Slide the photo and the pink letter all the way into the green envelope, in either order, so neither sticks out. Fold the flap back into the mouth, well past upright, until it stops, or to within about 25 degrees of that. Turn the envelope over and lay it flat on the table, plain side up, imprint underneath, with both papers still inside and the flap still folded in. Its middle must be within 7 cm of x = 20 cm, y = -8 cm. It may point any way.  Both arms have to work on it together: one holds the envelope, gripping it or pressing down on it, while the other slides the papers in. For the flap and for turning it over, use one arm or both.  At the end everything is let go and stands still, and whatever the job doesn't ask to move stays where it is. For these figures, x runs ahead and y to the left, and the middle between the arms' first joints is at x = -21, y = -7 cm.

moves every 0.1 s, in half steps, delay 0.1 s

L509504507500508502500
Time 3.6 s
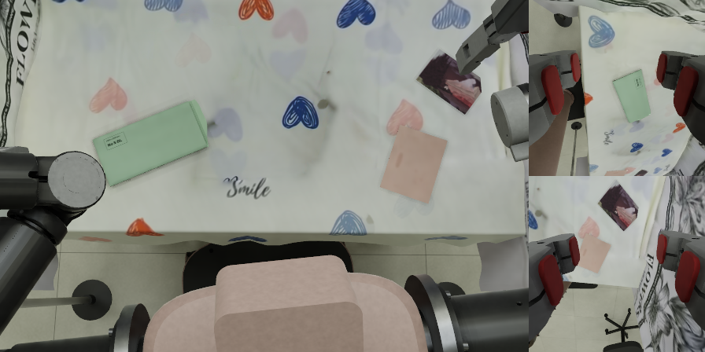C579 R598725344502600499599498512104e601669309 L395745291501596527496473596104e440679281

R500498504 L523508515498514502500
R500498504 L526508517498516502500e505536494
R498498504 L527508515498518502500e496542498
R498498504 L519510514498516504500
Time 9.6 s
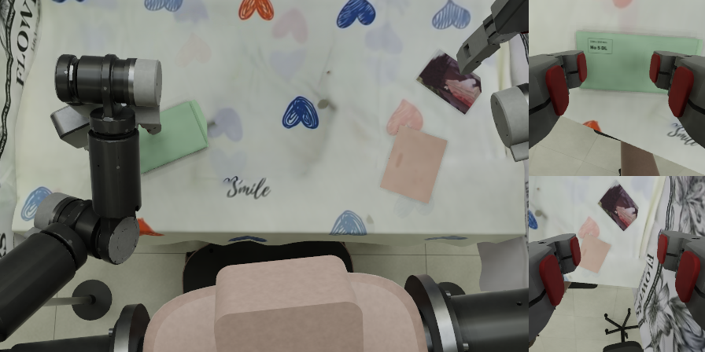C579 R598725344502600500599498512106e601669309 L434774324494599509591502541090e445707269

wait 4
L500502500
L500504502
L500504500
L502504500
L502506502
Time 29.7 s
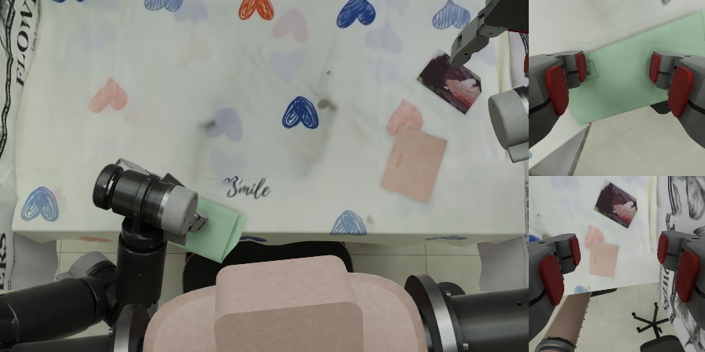C579 R597730344501600497597498476106e601673309 L459787292508599510575501434090e449727242

R496518498500530500500e504516500
R496518498498532500500e502514500
R496518498498534500500e502512500
R496520498498534500500e502516500
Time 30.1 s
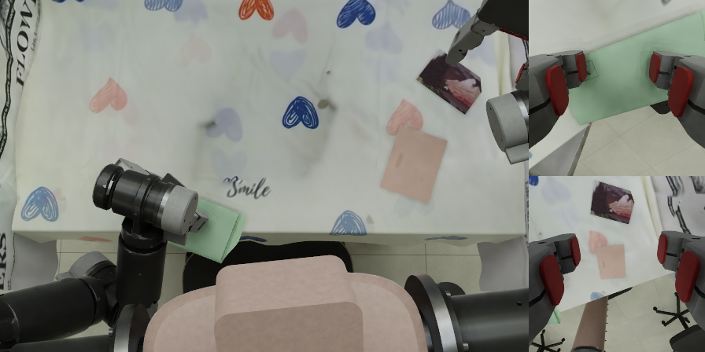C579 R596734344501600497588498453106e602677309 L459787292508599510575501434090e449727242

R494522497498536500500e504516500
R494522495498538500500e504518500
R494522495496538500500e502518500
R494524495496538500500e502518500
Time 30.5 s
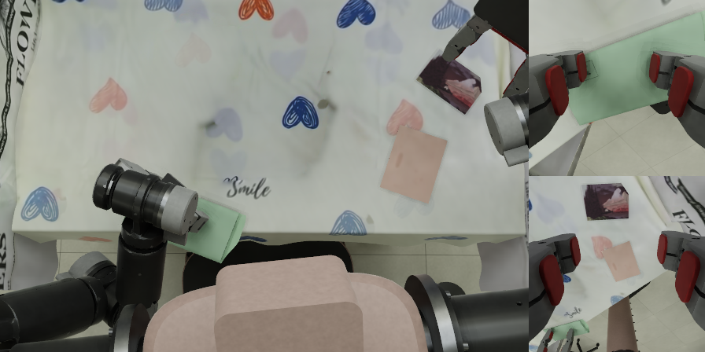C579 R594738343500600495571497429106e603681309 L459787292508599510575501434090e449727242

R495524493498540500500e504522498
R495524493498542500500e504522498
R493524493496542500500e504518498
R493524491496542498500e504518498
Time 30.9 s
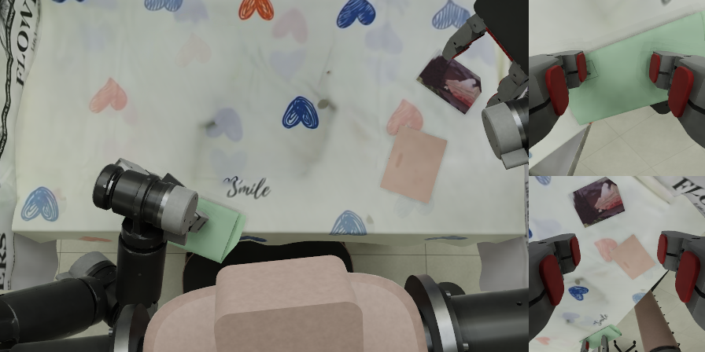C579 R593744342499600493544494410106e603685309 L459787292508599510575501434090e449727242

R495524491496542498500e504520498
R493526491496542500500e504520498
R493526489496542498500e504520496
R493526489494544497500e504520496
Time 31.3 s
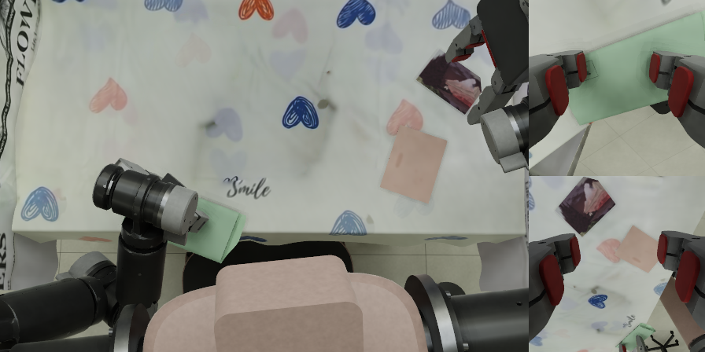C579 R592749340498600491511491401106e604689309 L459787292508599510575501434090e449727242

R493526489494544497500e502520496
R493526487496544498500e504522496
R491526487496544498500e504522496
R493526487494544495500e504518496
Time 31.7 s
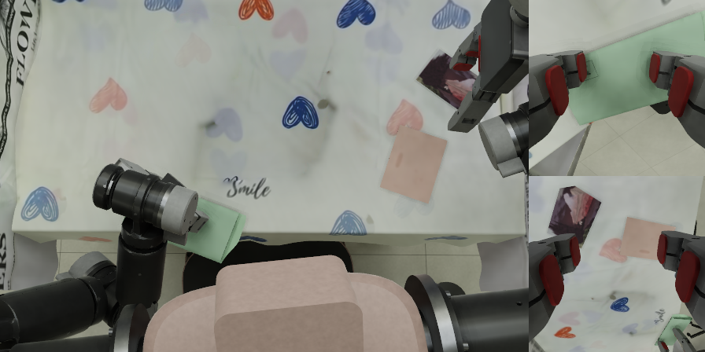C579 R590754337496599489476488404106e605693308 L459787292508599510575501434090e449727242

R494524485494542495500e504518496
R492524483494542495500e503520494
R492524485494544495500e503518494
R494524485494542495500e505518494
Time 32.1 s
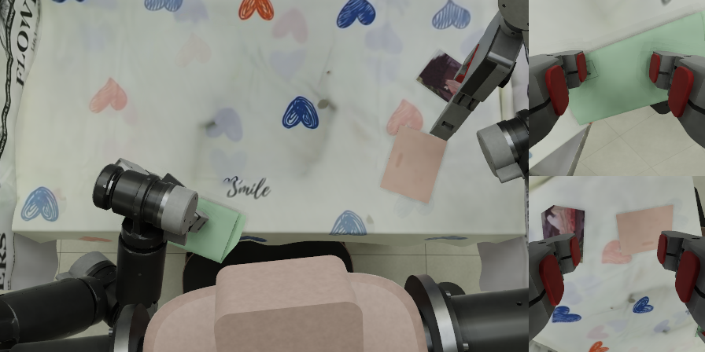C579 R588759334496599486445486418106e606698307 L459787292508599510575501434090e449727242

R494524483492540495500e505518494
R492524483492540495500e505518494
R492522483494540495500e505520492
R494522481494540495500e505522492
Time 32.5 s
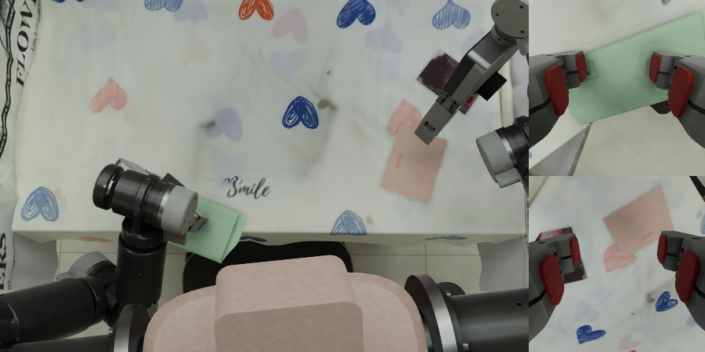C579 R586764331495598483421486441106e607701306 L459787292508599510575501434090e449727242

R494522481494538495500e505520492
R494520481495536493500e503516494
R494520481493536493500e503514494
R494518483492534495500e503514494
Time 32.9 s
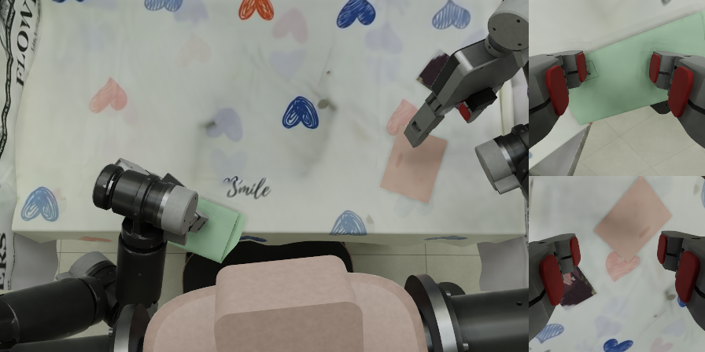C579 R585769327494598480406488467106e608705304 L459787292508599510575501434090e449727242

R494518483494532495500e505516492
R494518483495532493500e505516492
R494516483495530493500e503514494
R494514483494530495500e503514492
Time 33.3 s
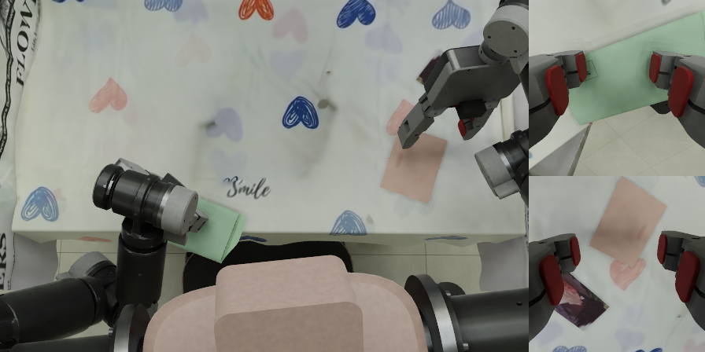C579 R584772323494597478401492492106e609708303 L459787292508599510575501434090e449727242

R496514483494528495500e503514494
R496514485495524493500e503512494
R496512485494522495500e503510494
R496510485496522496500e505512494
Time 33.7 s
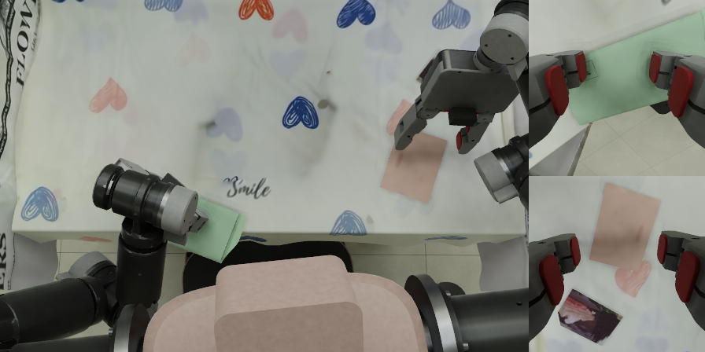C579 R583775320493597475401496512106e609710302 L459787292508599510575501434090e449727242

R495510487496520496500e503510494
R497510490496518496500e502508496
R497508490496516496500e502508496
R499506492498512498500e502506496
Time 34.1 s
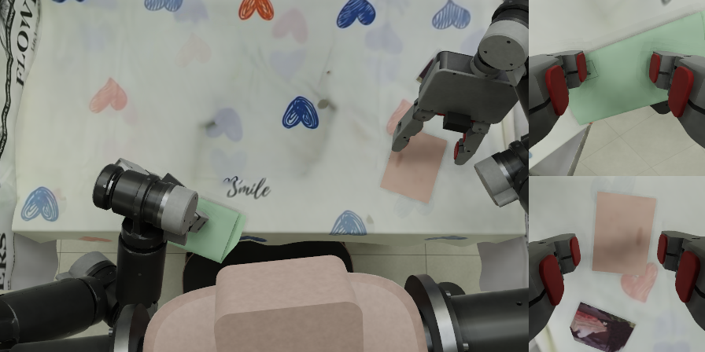C579 R582777318493596474403500526106e610712301 L459787292508599510575501434090e449727242

R499506494498510498500e502506496
R499504494498508498500e500504498
R498502496498506498500e500502498
R498502498e500502500
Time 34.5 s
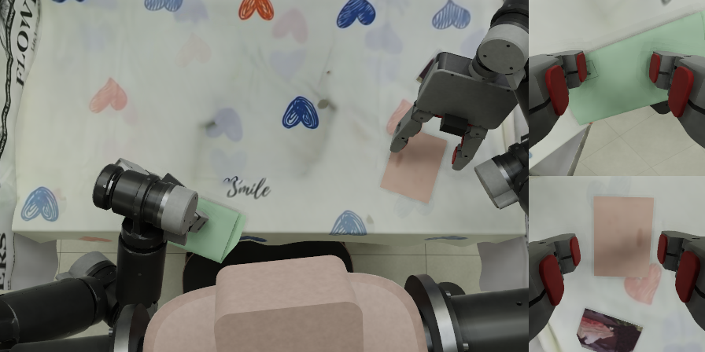C579 R581778317492596473405501532106e610713300 L459787292508599510575501434090e449727242

Re500502498
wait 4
R500502500500502500486
R500504500500502500486
R498506500
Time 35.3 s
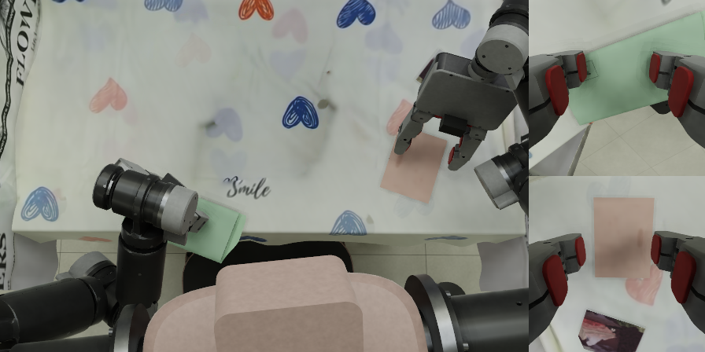C579 R581778316492596473406502533092e610713300 L459787292508599510575501434090e449727242

R498506500
R500504500
R500504500
R498504500
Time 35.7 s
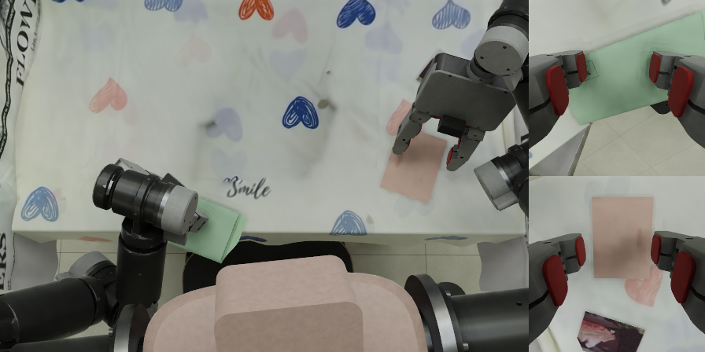C579 R581779316492596473406502533092e610713300 L459787292508599510575501434090e449727242

R498504502e512498501
R498504502e514496502
R502506500
R500506500
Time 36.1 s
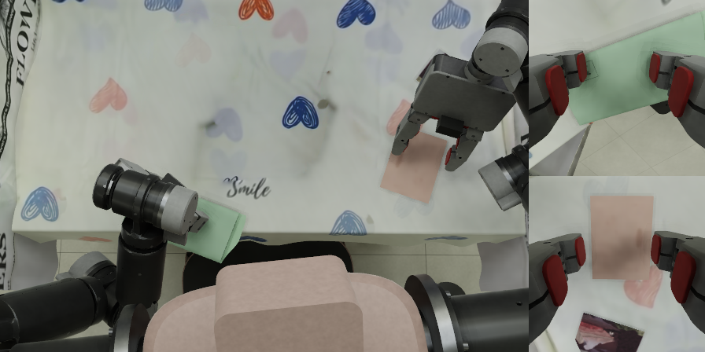C579 R580780317492596473406501533092e611713300 L459787292508599510575501434090e449727242

hold
R500504500500500500488
R500504502500500500488
R498504502
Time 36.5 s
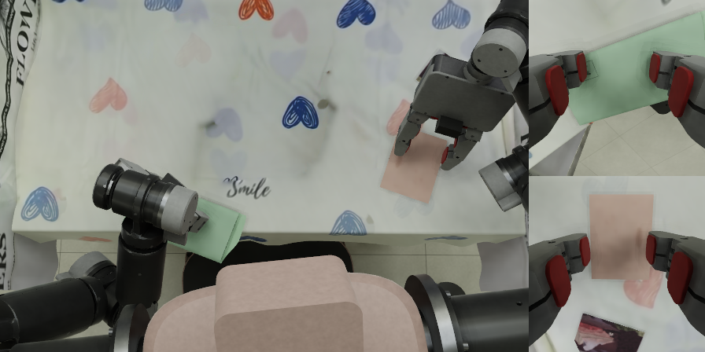C579 R580781317492596473406502533077e612713300 L459787292508599510575501434090e449727242

R498504500
R498504500
R500506500
R500506500
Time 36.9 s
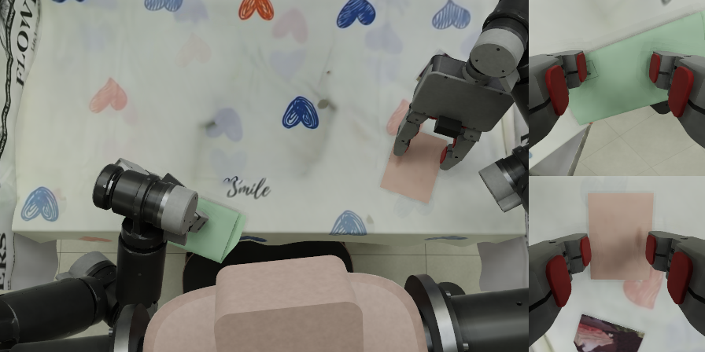C579 R580782317492596473406501533078e612714300 L459787292508599510575501434090e449727242

R498504500
R498504502500502502500
R498506502
R500506500
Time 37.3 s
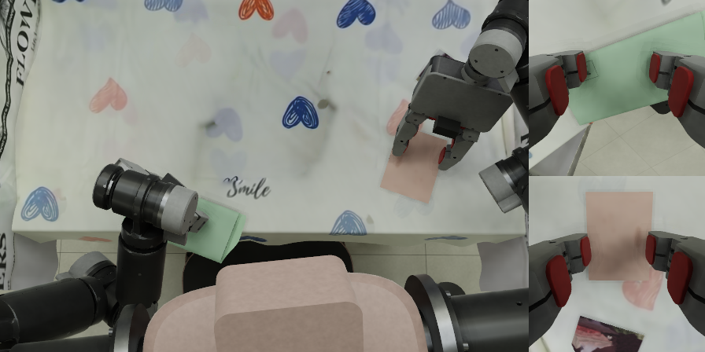C579 R580783317491596473406501534078e612714299 L459787292508599510575501434090e449727242

hold
R500502500500500500488
R498504502500500500488
R498506502
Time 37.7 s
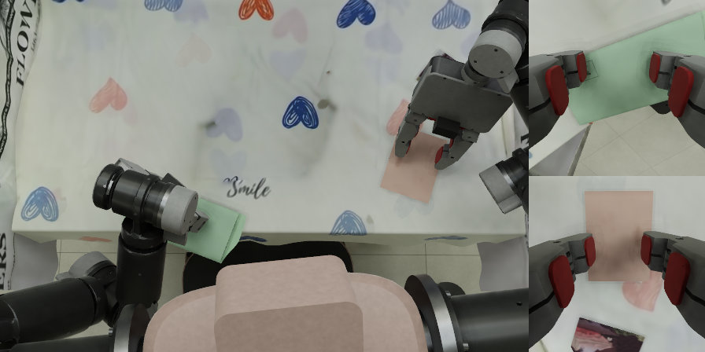C579 R580783317491596473406501534064e612715299 L459787292508599510575501434090e449727242

R498504500
R500504500
R500506500
R498506500
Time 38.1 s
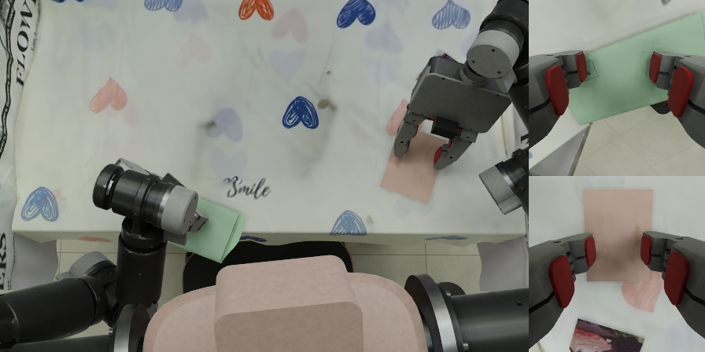C579 R579784317491596473406501534065e612715299 L459787292508599510575501434090e449727242

R498504502
R498504502
R500504500
R500504500
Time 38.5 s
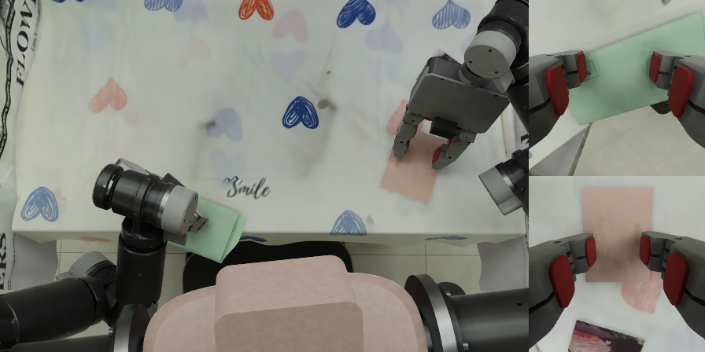C579 R579785317491596473406501534065e612715299 L459787292508599510575501434090e449727242

R498504500
R498504500
R500504500
R502506500
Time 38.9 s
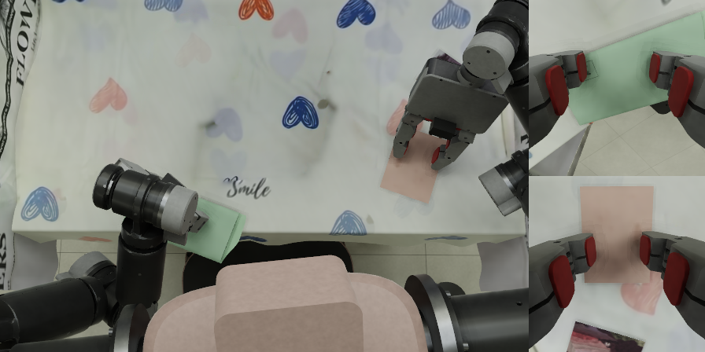C579 R579786317491596473406501534064e612716299 L459787292508599510575501434090e449727242

hold
hold
R500504500
R500504500
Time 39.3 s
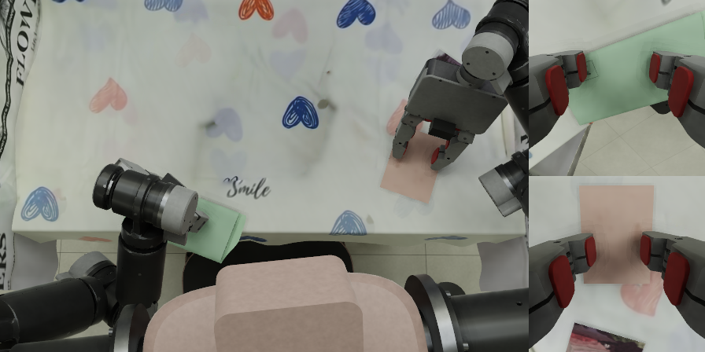C579 R579787317491596473406501534064e612716298 L459787292508599510575501434090e449727242

R500502500
R500502500
R498504500
hold
R500502500
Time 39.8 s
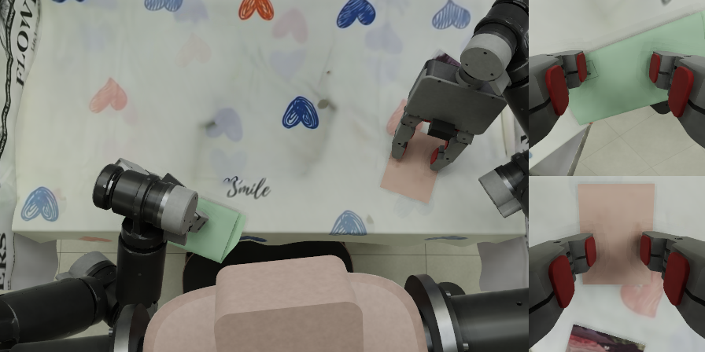C579 R579788317491596473406501534064e612716298 L459787292508599510575501434090e449727242

R500502500
R500504500
hold
hold
R500502500
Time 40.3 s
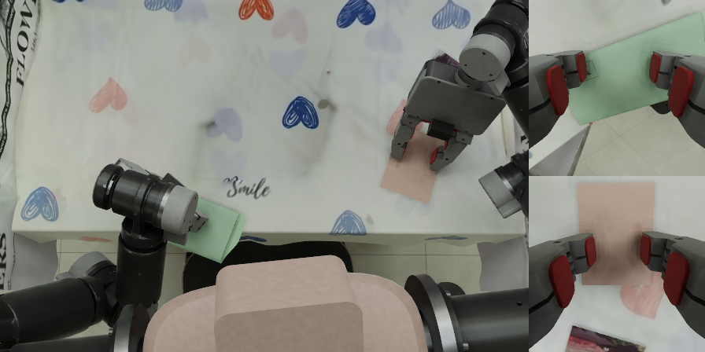C579 R579788317491596473406501534064e612716298 L459787292508599510575501434090e449727242

R500504500
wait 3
R500498500
R500496500
hold
hold
R500502500
R495502487500492500500
R492500477500486500500
R491502475498484500500
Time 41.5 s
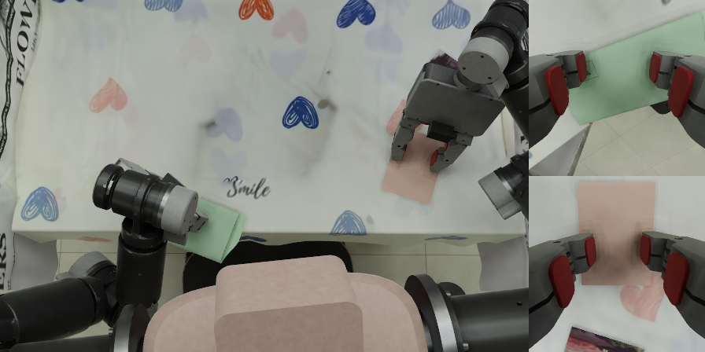C579 R578788315493596473404501529064e612717298 L459787292508599510575501434090e449727242

R496502483498492500500
R496500483500492500500
R492502477500486500500
R491502475498484500500
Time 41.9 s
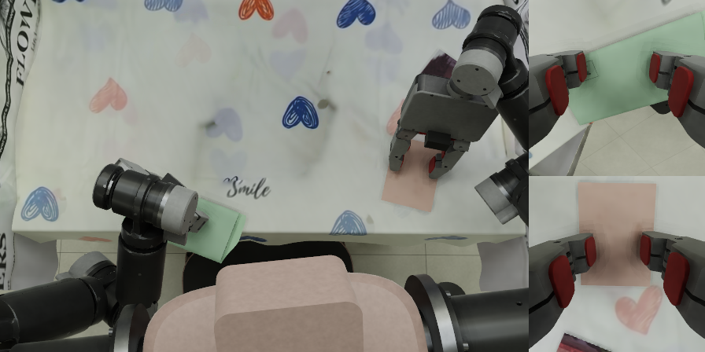C579 R577788311495596472402501520064e610719297 L459787292508599510575501434090e449727242

R494500485498492500500
R496500485500492500500
R492502477500486502500
R491502473498484502500
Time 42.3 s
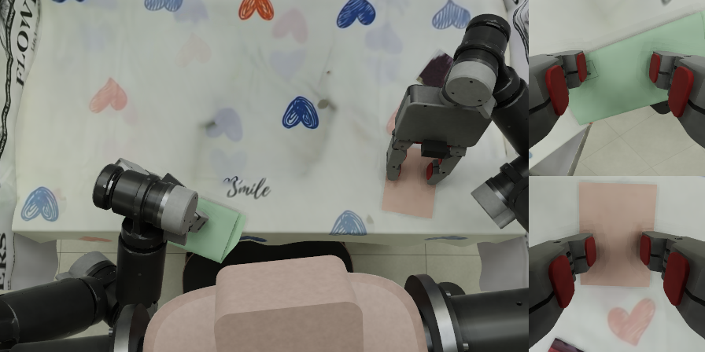C579 R576788307497596471401501512064e609720296 L459787292508599510575501434090e449727242

R496500483498490500500
R494500483500490500500
R492500477500486500500
R491502473498484500500
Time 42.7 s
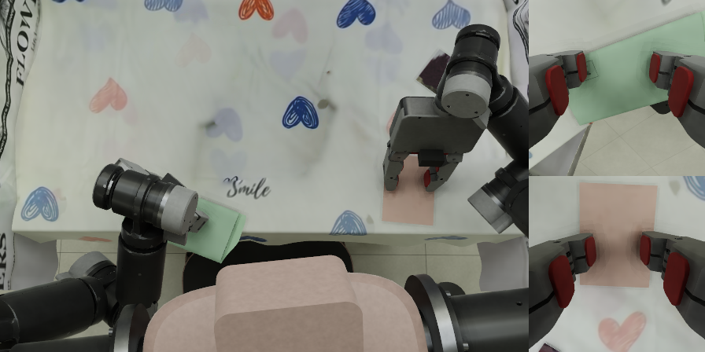C579 R574788302500595470400501502064e607721295 L459787292508599510575501434090e449727242

R494502485498492500500
R495500487500492500500
R494500481500488500500
R492500477498488500500
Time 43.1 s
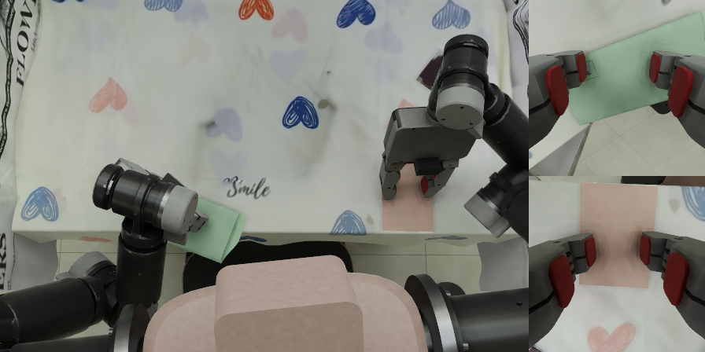C579 R573788299503595470400501494064e605722295 L459787292508599510575501434090e449727242

R494500481498490500500e504498502
R494502483500490500500e506498503
R498502486500490500500
R496500485498492500500
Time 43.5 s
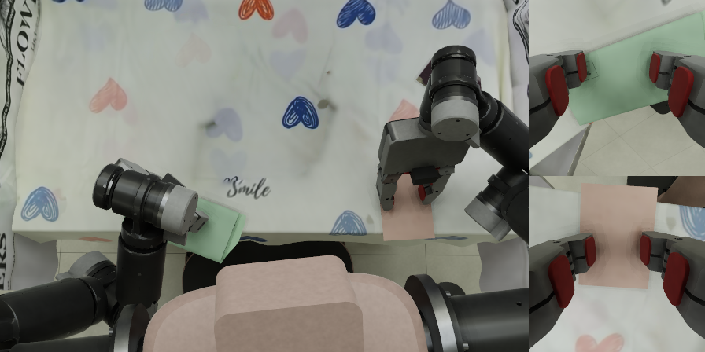C579 R572788295505595469401501486064e605722295 L459787292508599510575501434090e449727242

R495500487498492500500
R495502487500494500500
R497500490500494500500
R497500492e508496505
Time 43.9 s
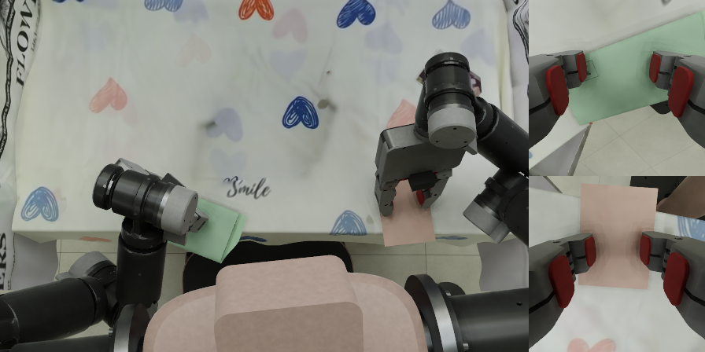C579 R571788292507595469402501481064e604723294 L459787292508599510575501434090e449727242

R497500492500496500500e509494505
R501500494500494500500
R499502494
R497502494500498500500
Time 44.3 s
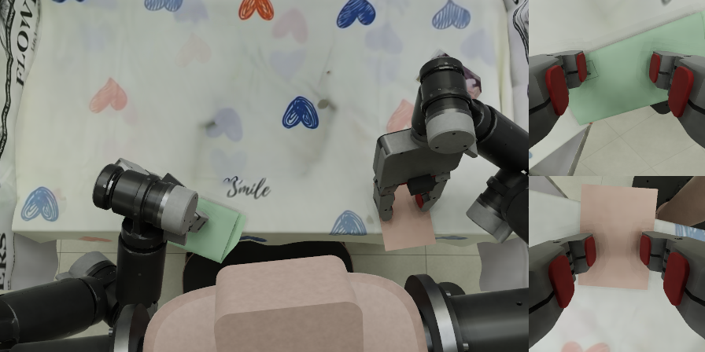C579 R571788291508595469402501478064e604722295 L459787292508599510575501434090e449727242

R499500494500496500500
R499500494
R499500494498496500500
R498500496
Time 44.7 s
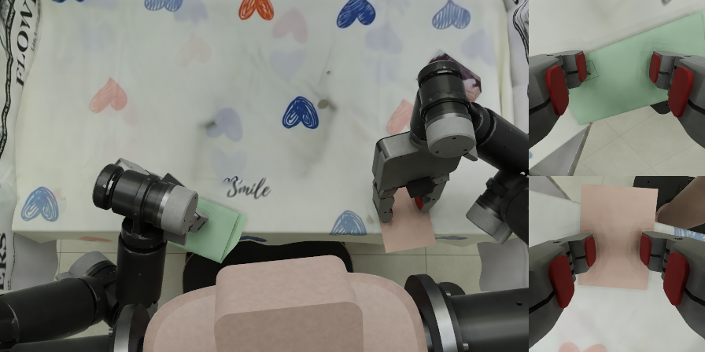C579 R571788290509595469403501476064e604723295 L459787292508599510575501434090e449727242

R498500496
R498500496500498500500
R496502496
R497502494500496500500
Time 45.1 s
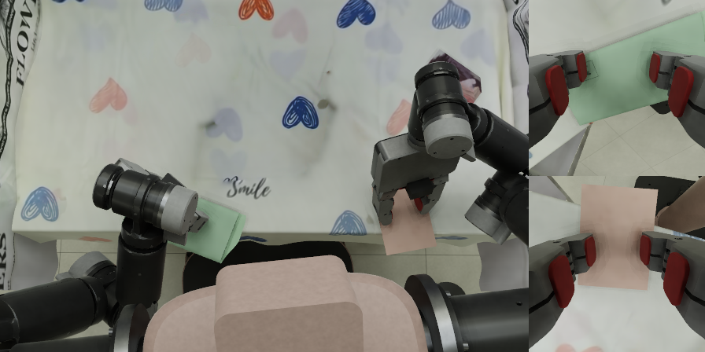C579 R570788289510595469403501474064e603723295 L459787292508599510575501434090e449727242

R499500494
R499500494
R498500496500498500500
R498500496
